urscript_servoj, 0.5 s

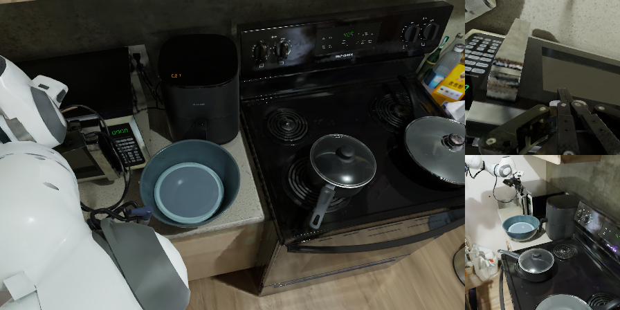R joints 29 28 -7 -87 0 133 11, 713 292 251, 30 6 -95, -23 97 -1, 0. Camera 139 -34 887, 56 -13 -82, -23 -97 0
servoj([0.4976, 0.4933, -0.1165, -1.5185, 0.0023, 2.3282, 0.1930])
rq_move(255)

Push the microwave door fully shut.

servoj([0.4894, 0.5602, -0.1299, -1.4127, 0.0123, 2.2833, 0.2442])
